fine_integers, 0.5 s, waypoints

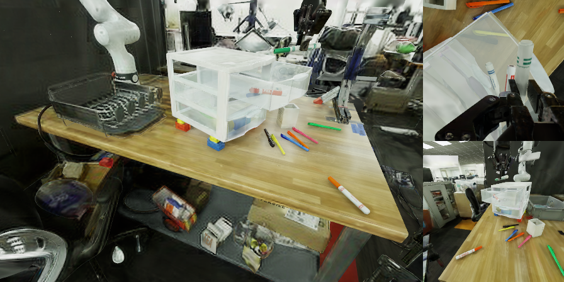R 626 8 365, 1 3 -100, -96 29 0, 14. Camera 180 530 445, 74 -39 -54, -46 -89 1
62550,846,36531,-18522,25059,336,1356

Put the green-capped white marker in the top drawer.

66663,909,30192,-18122,24788,741,48
